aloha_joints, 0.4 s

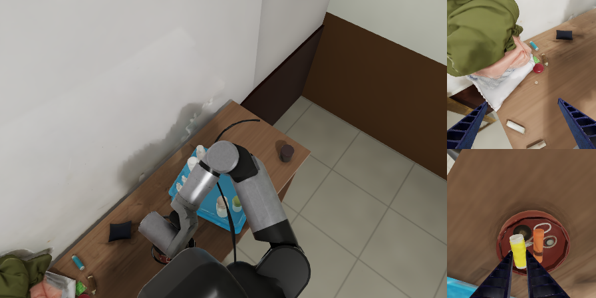R joints -105 -48 95 -122 94 -68 49, 283 -73 34, 0 0 -100, 65 76 0, 21. L joints 65 51 68 -131 125 53 137, 245 402 204, 73 -35 -59, -43 -90 0, 103. Camera 25 -61 1063, 37 -34 -87, -70 -71 -2
[1.130, 0.894, 1.193, -2.280, 2.190, 0.920, 2.396, 1.00, -1.827, -0.835, 1.661, -2.128, 1.636, -1.188, 0.853, 0.20]

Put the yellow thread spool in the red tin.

[1.130, 0.894, 1.193, -2.280, 2.190, 0.920, 2.396, 1.00, -1.827, -0.833, 1.661, -2.128, 1.637, -1.187, 0.853, 0.34]
